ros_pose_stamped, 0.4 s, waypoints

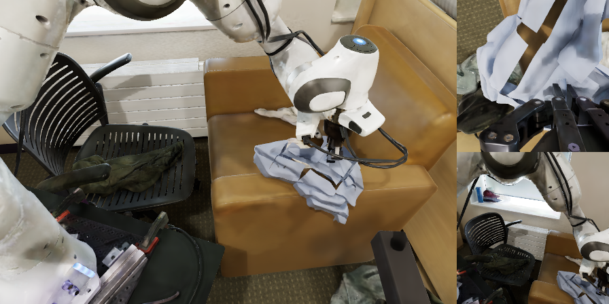R 486 -492 10, 5 -8 -100, 99 14 4, 9. Camera -106 -394 642, 63 21 -75, 31 -95 -1
pose: {position: {x: 0.4863, y: -0.4924, z: 0.0104}, orientation: {x: 0.654, y: 0.755, z: -0.015, w: 0.047}}
gripper: {position: 0.0092}

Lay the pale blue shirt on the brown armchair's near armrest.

pose: {position: {x: 0.4883, y: -0.4930, z: 0.0068}, orientation: {x: 0.649, y: 0.759, z: -0.009, w: 0.046}}
gripper: {position: 0.0000}
